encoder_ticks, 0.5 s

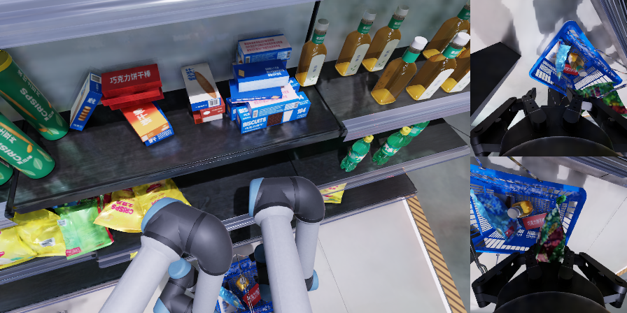R joints -192 12 110 -200 -99 -23, 264 -210 302, -24 -11 -96, 21 -98 6, 53. L joints -219 5 112 -201 -117 -79, 258 65 366, -37 -29 -88, 65 -76 -3, 68. Camera 159 -6 1631, 51 -15 -85, -28 -96 0
-136,2188,3301,-230,922,1783,53,-448,2108,3323,-239,715,1150,68

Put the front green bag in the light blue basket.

-126,2347,3069,-150,924,1795,53,-448,2108,3323,-239,715,1150,68
